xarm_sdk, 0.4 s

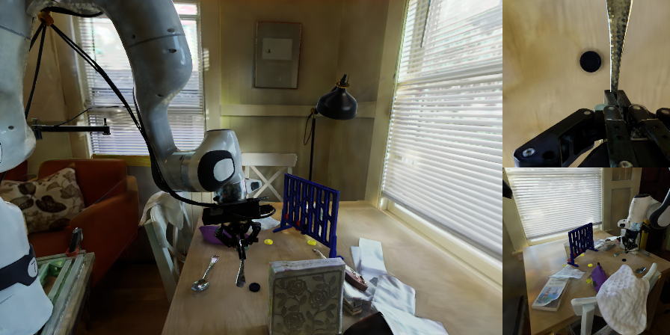R 490 50 97, 17 -5 -98, -90 40 -18, 7. Camera 271 -519 484, 38 90 -22, 92 -39 1
arm.set_servo_cartesian([489.7, 50.0, 97.3, -169.8, 1.6, -113.8])
arm.set_gripper_position(67)

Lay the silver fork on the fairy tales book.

arm.set_servo_cartesian([503.4, 103.3, 103.4, -169.6, 0.0, -107.6])
arm.set_gripper_position(1)
